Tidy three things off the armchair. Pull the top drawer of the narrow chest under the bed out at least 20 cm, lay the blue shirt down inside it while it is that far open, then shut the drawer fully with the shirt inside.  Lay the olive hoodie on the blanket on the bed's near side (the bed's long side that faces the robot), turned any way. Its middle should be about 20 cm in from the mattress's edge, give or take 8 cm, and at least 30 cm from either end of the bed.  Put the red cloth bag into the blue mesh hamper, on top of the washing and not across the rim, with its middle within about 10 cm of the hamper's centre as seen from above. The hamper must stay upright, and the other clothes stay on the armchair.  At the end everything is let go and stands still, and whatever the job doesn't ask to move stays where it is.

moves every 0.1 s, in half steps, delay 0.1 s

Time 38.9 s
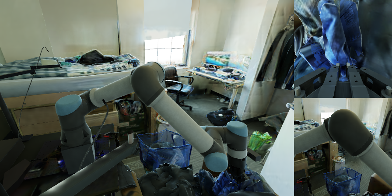C524 R612663359515598486516484403010

R495438506
R497446505
R499458504
R501468502
R502476501
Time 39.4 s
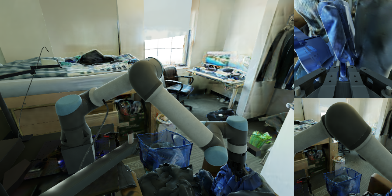C524 R611656360515598486516484403010

R504482499
R504484499
R504490499
R502494499
hold
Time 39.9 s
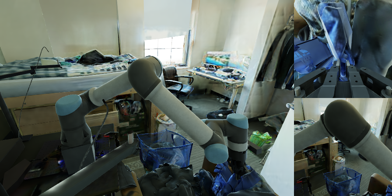C524 R611654360515598486516483403010

hold
hold
R500504500
hold
hold
